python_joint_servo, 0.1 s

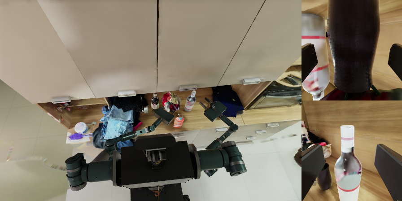R joints -97 98 148 -111 92 92 -80, 465 -429 268, 82 57 -1, 57 -82 1, 56. L joints 48 106 3 -40 63 24 60, 525 -197 79, 69 -67 -27, 69 72 0, 80. Camera -135 19 1393, 50 -3 -86, -10 -99 -2
right.servo_j([-1.696, 1.708, 2.582, -1.929, 1.608, 1.613, -1.399])
right.gripper.move(0.056)
left.servo_j([0.836, 1.852, 0.057, -0.691, 1.093, 0.418, 1.047])
left.gripper.move(0.080)

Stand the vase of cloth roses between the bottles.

right.servo_j([-1.696, 1.705, 2.581, -1.914, 1.609, 1.612, -1.409])
left.servo_j([0.846, 1.801, 0.062, -0.798, 0.969, 0.448, 1.175])
